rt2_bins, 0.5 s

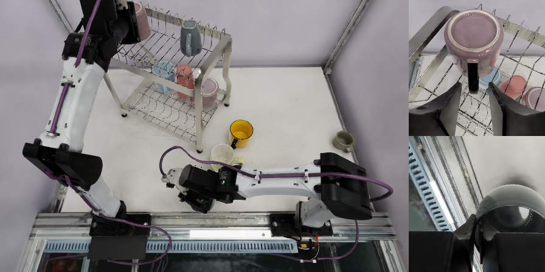R 49 51 69, -1 53 -85, 92 -33 -22, 5. L 491 236 417, 95 2 -31, 1 -100 -2, 36. Camera -126 2 848, 50 2 -87, 0 -100 -2

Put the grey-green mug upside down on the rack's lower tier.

0 131 132 182 159 151 104 255 92 113 145 96 127 124 151
